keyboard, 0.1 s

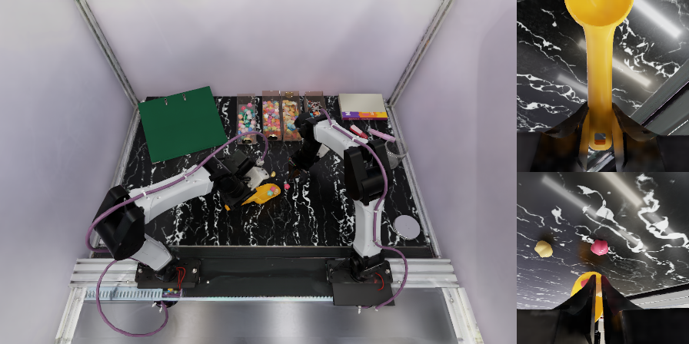R 116 895 504, -18 98 -10, 68 5 -73, 5. L -81 851 378, 26 95 16, 54 -1 -84, 22. Camera 956, -1 86 50, 100 1 0

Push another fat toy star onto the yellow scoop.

L> x22
